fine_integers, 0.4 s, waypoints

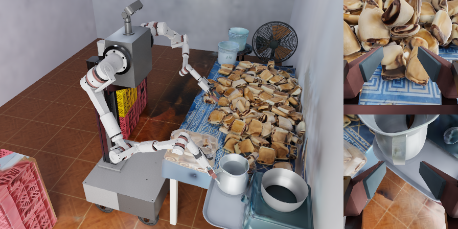R 668 -415 218, 40 30 -87, 61 -80 0, 57. L 542 397 165, 74 0 -67, 0 -100 0, 60. Base. Head 0 52. Camera 824 -1520 1324, -26 78 -56, 95 32 0
66818,-41482,21815,-27321,-9218,-7348,5742,54226,39666,16455,-28712,-13,-12677,5991,0,0,0,-2,9082

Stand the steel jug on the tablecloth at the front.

68812,-39598,17743,-27317,-9225,-7411,5822,54225,39688,16455,-28704,-22,-12674,6071,0,0,-1,-1,9061
